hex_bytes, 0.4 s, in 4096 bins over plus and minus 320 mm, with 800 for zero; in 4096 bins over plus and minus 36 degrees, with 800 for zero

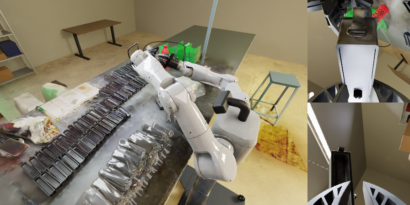R 28 434 999, -89 -44 -10, -45 88 17, 15. L -12 388 955, 19 23 95, -73 68 -1, 27. Camera 819, 0 65 76, 100 0 0

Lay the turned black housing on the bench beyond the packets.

7FD7FF802800800800D247F78007FB800800800FFF
